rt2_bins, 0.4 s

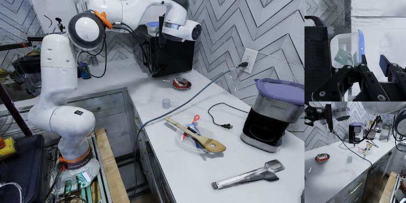R 647 374 417, 1 100 2, 0 -2 100, 30. Camera 125 -547 544, 35 75 -56, 89 -45 -4

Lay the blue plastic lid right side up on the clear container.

0 137 133 128 128 128 128 168
